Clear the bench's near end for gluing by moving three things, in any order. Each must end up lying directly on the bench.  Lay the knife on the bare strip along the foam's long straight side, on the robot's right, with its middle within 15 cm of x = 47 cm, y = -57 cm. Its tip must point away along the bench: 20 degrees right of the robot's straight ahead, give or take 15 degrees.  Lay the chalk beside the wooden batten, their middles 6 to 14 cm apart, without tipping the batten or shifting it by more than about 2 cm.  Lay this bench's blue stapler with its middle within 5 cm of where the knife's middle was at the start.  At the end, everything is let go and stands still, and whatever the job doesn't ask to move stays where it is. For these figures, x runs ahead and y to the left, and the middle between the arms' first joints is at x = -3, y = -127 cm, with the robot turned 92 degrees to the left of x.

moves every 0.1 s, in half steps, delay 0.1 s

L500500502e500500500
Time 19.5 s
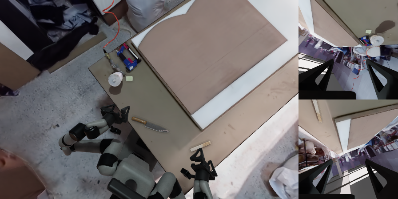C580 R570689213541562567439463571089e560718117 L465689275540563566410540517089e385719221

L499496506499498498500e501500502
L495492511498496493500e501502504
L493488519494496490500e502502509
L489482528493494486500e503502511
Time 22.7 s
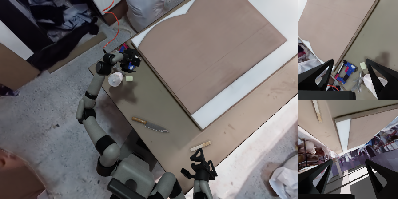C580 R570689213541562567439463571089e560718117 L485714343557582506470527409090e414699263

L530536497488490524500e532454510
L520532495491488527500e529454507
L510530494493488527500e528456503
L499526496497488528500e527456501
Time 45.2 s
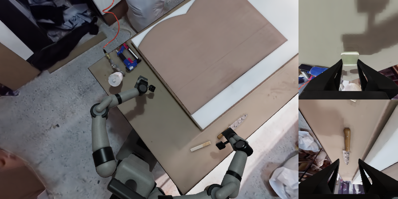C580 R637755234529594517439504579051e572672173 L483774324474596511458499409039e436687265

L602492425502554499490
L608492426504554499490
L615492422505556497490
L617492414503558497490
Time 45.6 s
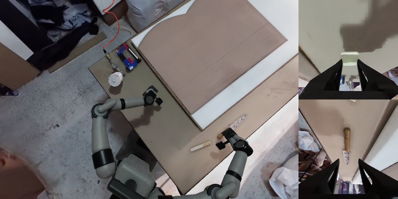C580 R637755234529594517439504579051e572672173 L501774308480596519429499430039e439685264

L614492418503558497490
L613494420503558497490
L614494416503556497490
L615494412502556499490
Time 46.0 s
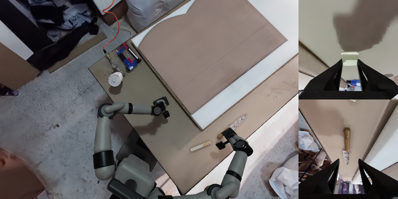C580 R637755234529594517439504579051e572672173 L524774289491596525406500465039e449685264

L616494410502558499490
L615496412503558497490
L608498416502556499490
L609498414502554499490
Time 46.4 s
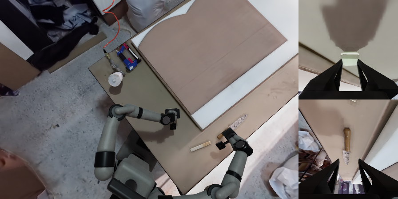C580 R637755234529594517439504579051e572672173 L543773273500596527400501499039e460687263

L614496411503554497490
L614496407501556496490
L617496406499556496490
L615496404499556496490
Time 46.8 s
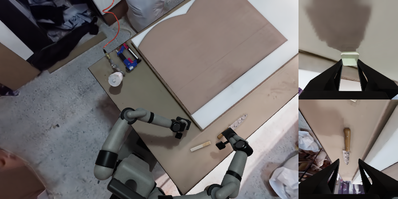C580 R637755234529594517439504579051e572672173 L563774256510596525407500536039e475690258

L614496401501554496490
L601506410500548498490
L591514420499542498490
L554528450499526498490
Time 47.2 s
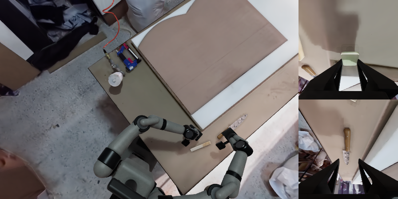C580 R637755234529594517439504579051e572672173 L582775240518596521424500565039e490694249

L528534472499512498490
L511524488
L502512499
hold
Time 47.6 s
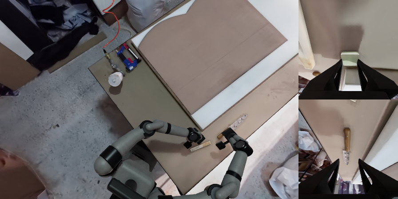C580 R637755234529594517439504579051e572672173 L588780235520596518430501571039e497698243

hold
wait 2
L502500499500502498516
L502500499500502500516
L500500500500500500515
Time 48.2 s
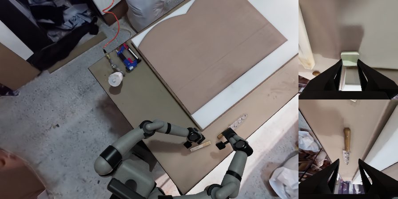C580 R637755234529594517439504579051e572672173 L588780235521596518430502571045e497698243

hold
hold
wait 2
L493472504
L486446507498496500500
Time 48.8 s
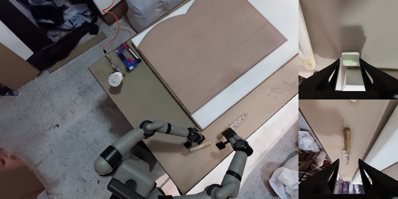C580 R637755234529594517439504579051e572672173 L587779233521596517431502573053e495697245

L456442544496476499500
L428456579496460501500
L402478607493448504500
L398486614493444504500
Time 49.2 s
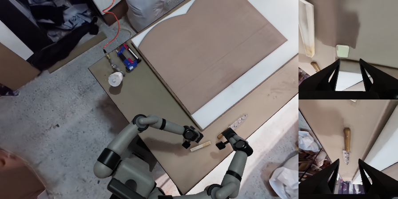C580 R637755234529594517439504579051e572672173 L579770240519597517420505559053e486692252

L398488608491442502500
L400488602489442501500
L398490600489442501518
L398488602490440499518
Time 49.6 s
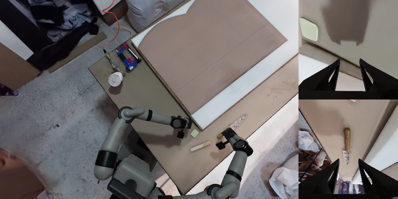C580 R637755234529594517439504579051e572672173 L560768260512598516403508523057e468688261

L401486598490440498510
L405484597491440496500
L410482595492440492500
L411482591492440492500
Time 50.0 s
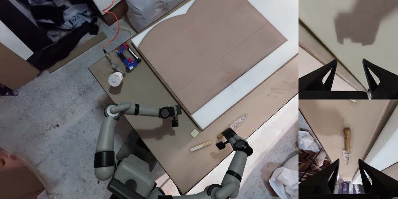C580 R637755234529594517439504579051e572672173 L540766279507599513402509482070e452685264

L411484589492440492500
L412488587492440492500
L412492585492440490500
L412490585495440488500
